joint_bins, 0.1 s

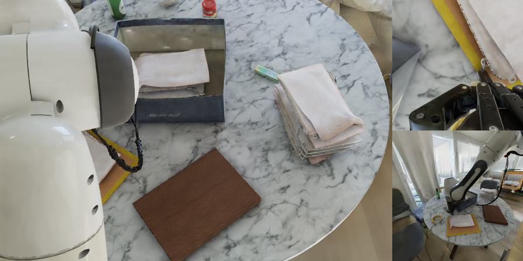R joints -2 38 24 -108 -24 142 11, 585 227 26, 0 0 -100, -41 91 0, 1. Camera -10 -192 869, 55 10 -83, 5 -99 -9

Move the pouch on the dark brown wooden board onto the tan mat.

128 128 128 128 128 128 128 1
